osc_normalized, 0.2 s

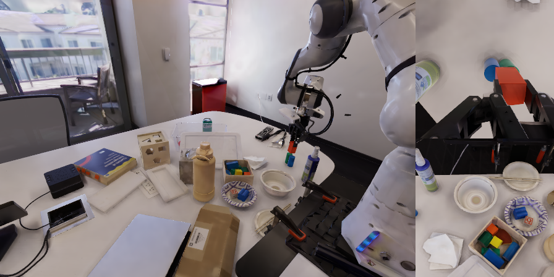R 423 -423 132, 4 6 -100, 86 -51 0, 29. Camera 38 530 647, 65 -59 -48, -66 -75 2

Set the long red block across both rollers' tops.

[0.002, -0.008, -0.005, -0.023, 0.026, -0.036, 1.00]
